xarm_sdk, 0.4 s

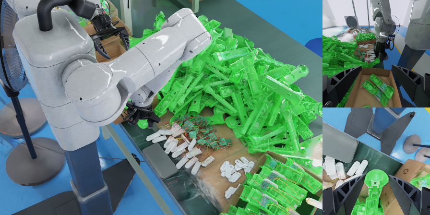R 252 24 75, 9 19 -98, -45 88 13, 53. L 269 244 261, -1 -90 -43, -100 0 0, 88. Camera -205 -829 1141, 37 59 -71, 85 -53 0
right.set_servo_cartesian([251.6, 24.3, 75.0, 172.4, 9.5, -154.2])
right.set_gripper_position(504)
left.set_servo_cartesian([269.1, 243.9, 261.4, 179.4, -64.6, -89.7])
left.set_gripper_position(837)

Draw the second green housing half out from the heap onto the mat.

right.set_servo_cartesian([243.5, 19.9, 77.5, 172.2, 9.0, -154.2])
right.set_gripper_position(119)
left.set_gripper_position(850)
